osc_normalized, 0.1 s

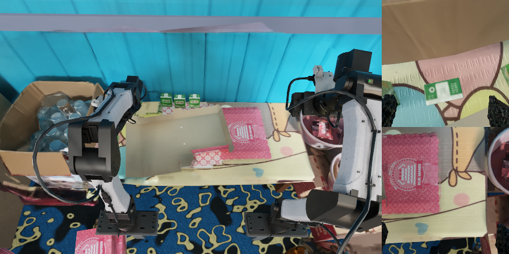R 277 -310 318, 47 -1 -88, -3 -100 0, 94. L 331 355 142, 9 63 -77, 97 -23 -8, 80. Camera -147 49 854, 55 -1 -83, 1 -100 1

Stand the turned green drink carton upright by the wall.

[0.000, 0.000, 0.000, 0.000, 0.000, 0.000, -1.00, 0.001, 0.000, -0.052, 0.012, -0.006, 0.040, -0.70]
